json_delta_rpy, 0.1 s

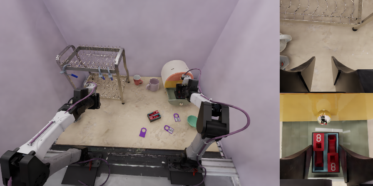R 491 -342 105, 80 8 -60, 9 -100 -1, 62. L 318 277 167, 75 -1 -66, -1 -100 0, 38. Camera -91 -47 801, 63 4 -78, 4 -100 -1

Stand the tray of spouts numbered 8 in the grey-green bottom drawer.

{"right": {"position": {"x": 0.3, "y": -0.3, "z": -2.2}, "grip": 0.57}, "left": {"grip": 0.42}}
